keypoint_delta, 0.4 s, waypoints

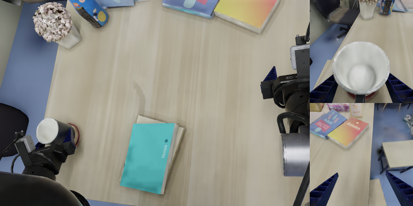R 52 729 288, -3 59 81, 100 0 4, 103. L -630 811 205, -13 49 87, 99 0 14, 85. Camera 866, -35 89 29, 93 36 0

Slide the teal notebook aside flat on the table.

L503483473519499503483499498
